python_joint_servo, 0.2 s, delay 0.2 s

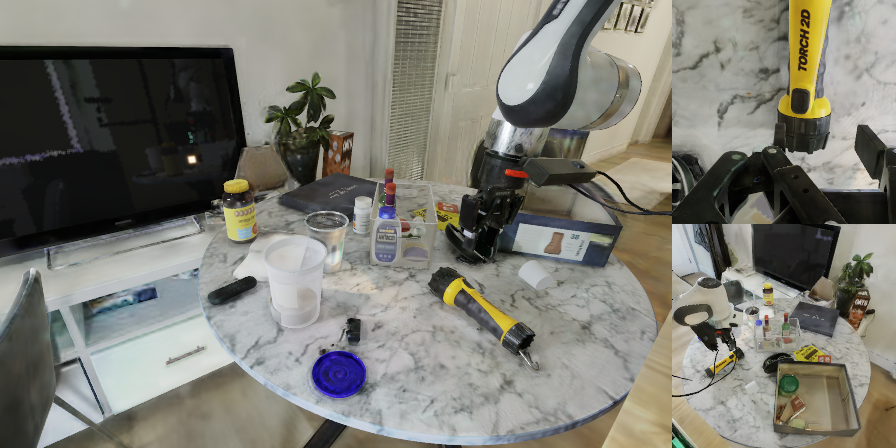R joints 6 5 1 -155 28 164 -10, 407 48 148, 4 14 -99, 16 98 15, 55. Camera 149 608 467, 69 -57 -45, -64 -77 0
arm.servo_j([0.113, 0.083, 0.012, -2.711, 0.485, 2.856, -0.183])
arm.gripper.move(0.055)

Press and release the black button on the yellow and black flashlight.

arm.servo_j([0.118, 0.004, -0.007, -2.756, 0.408, 2.802, -0.104])
arm.gripper.move(0.088)
